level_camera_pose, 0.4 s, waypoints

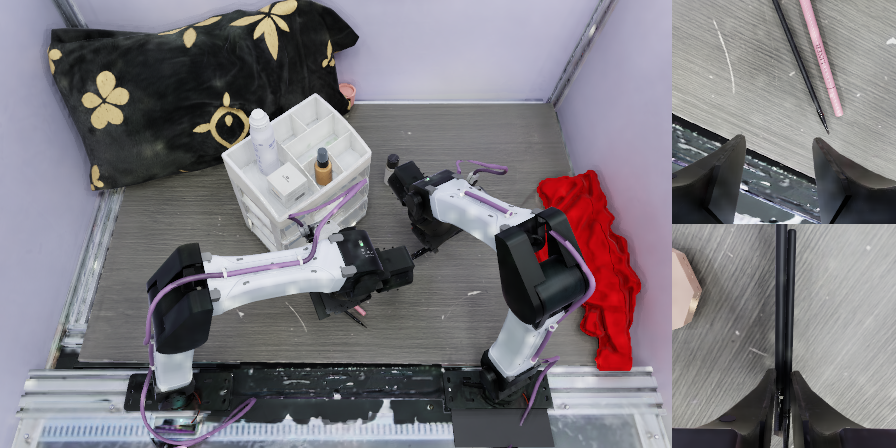R 199 915 474, 42 87 25, 53 -1 -85, 11. L -17 855 320, -25 89 37, 90 8 43, 49. Camera 966, -1 87 49, 100 1 0
R550729369542587525553499415011 L496714330475589537590508543049

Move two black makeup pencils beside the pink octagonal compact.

R552735369543587525549501413000 L504725336479594525573498568050
